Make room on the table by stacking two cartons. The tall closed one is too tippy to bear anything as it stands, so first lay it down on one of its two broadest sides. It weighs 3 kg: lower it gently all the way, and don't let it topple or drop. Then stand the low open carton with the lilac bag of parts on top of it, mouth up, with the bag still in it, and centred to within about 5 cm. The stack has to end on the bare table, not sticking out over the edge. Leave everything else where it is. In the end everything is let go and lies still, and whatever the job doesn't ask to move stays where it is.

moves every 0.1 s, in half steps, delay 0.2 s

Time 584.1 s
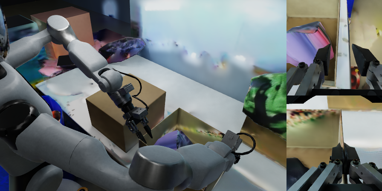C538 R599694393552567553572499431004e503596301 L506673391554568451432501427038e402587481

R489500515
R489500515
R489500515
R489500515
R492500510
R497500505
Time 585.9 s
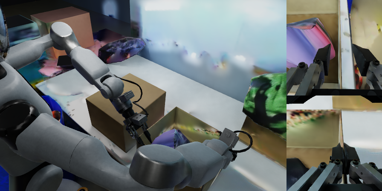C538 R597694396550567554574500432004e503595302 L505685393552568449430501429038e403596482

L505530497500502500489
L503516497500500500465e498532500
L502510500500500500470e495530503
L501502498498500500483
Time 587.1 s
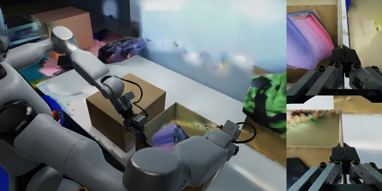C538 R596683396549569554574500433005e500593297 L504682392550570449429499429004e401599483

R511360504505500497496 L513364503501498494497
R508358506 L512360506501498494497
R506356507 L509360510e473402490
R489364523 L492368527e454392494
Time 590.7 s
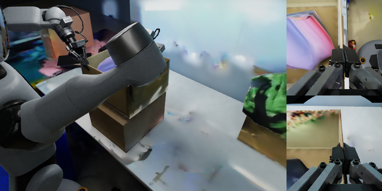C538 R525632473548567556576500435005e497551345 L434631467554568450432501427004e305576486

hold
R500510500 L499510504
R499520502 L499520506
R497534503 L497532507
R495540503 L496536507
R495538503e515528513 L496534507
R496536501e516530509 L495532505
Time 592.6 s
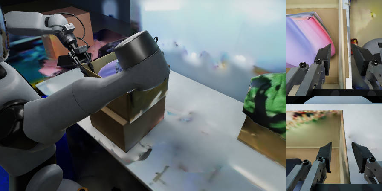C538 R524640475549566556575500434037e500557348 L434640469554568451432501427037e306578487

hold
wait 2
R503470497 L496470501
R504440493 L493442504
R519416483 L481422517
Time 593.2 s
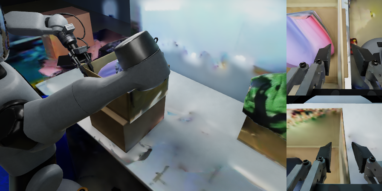C538 R524641474549567556575500434037e500556347 L433640468553569451432500427037e306578486

R530414470 L467422528
R534436461e506508437 L463440533
R532456462e509518442 L463460533
R517480478 L478480520
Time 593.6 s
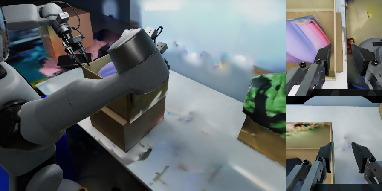C538 R528628469549567555575500434037e499553340 L428627471553569450431500427037e302578484

R503490497 L496492509
R497494505
R497494503
R497494503
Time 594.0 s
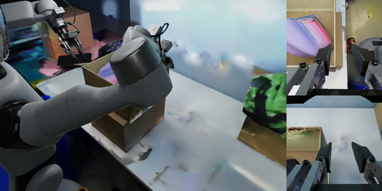C538 R531624464549567555575500434037e500555333 L424623474553569451432501427037e299580483

R499494504
R499496502
hold
hold
hold
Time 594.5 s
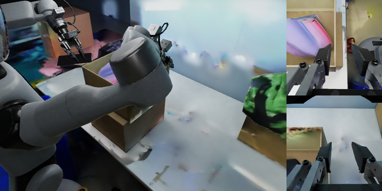C538 R531624465549567556575500434037e500555333 L424623474554569451432501427037e299580483

hold
hold
hold
hold
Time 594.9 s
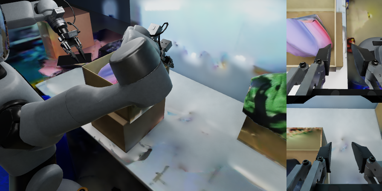C538 R531624465549567556575500434037e500555333 L424623474554569451432501427037e299580483

hold
hold
hold
hold
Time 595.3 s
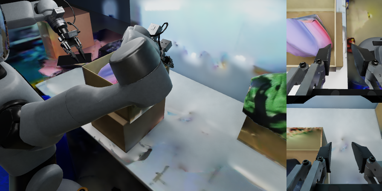C538 R531624465549567556575500434037e500555333 L424623474554569451432501427037e299580483

hold
hold
hold
hold
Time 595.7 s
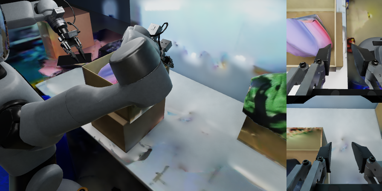C538 R531624465549567556575500434037e500555333 L424623474554569451432501427037e299580483

done
